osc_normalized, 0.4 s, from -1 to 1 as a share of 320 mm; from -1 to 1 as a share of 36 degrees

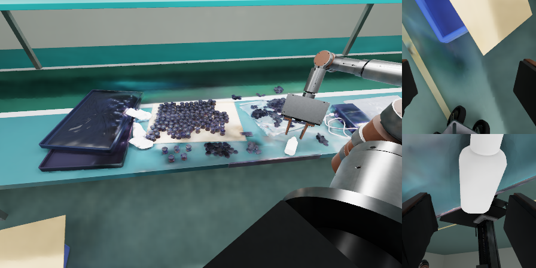R 372 -671 67, -22 43 -87, -89 -45 1, 46. L 563 459 -34, 24 2 -97, 64 -76 15, 72. Base. Head -35 43. Camera 138 -45 582, 59 -43 -68, -58 -81 0

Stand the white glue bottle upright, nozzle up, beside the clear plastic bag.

[-0.043, -0.001, -0.011, 0.020, 0.006, -0.082, -0.30, 0.000, 0.000, 0.000, 0.000, 0.000, 0.000, -1.00, 0.000, 0.000, 0.000, 0.000, 0.000]
